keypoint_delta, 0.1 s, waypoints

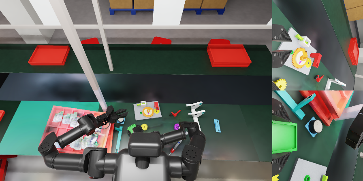R -55 1261 408, -41 65 64, 85 0 53, 70. L -110 1145 514, 67 53 53, 62 0 -79, 19. Camera 1319, -2 85 53, 100 2 0

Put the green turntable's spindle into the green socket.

R500471501534499524465499480 L500500500502500497497500504
